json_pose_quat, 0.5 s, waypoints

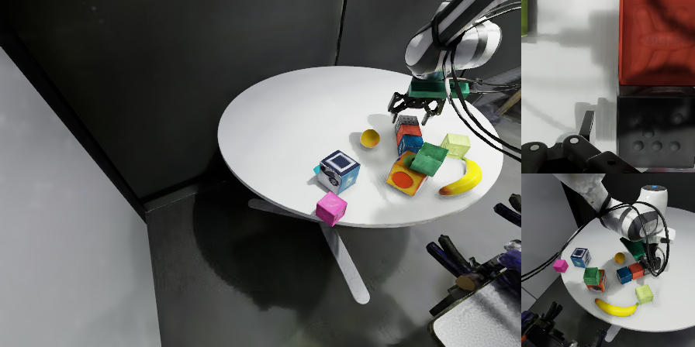R 633 -187 38, -1 0 -100, 66 75 0, 88. Camera 217 516 524, 66 -24 -71, -42 -90 -8
{"arm": {"position": [0.633, -0.187, 0.038], "rotation": [0.004, -0.353, -0.936, -0.001], "gripper": 0.088}}

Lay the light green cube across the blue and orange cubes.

{"arm": {"position": [0.602, -0.192, 0.103], "rotation": [0.001, -0.353, -0.936, 0.002]}}
